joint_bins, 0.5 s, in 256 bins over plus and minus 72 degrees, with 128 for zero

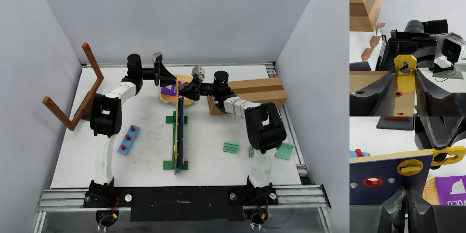R joints 17 114 70 34 -60 -7, 433 -13 173, 20 98 -7, 98 -21 -1, 0. L joints -13 137 105 27 76 -85, 481 19 206, 1 -100 -4, -1 -4 100, 26. Camera -161 5 959, 51 1 -86, -1 -100 -2

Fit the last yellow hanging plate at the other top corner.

128 128 128 128 128 128 0 128 125 130 124 128 159 0
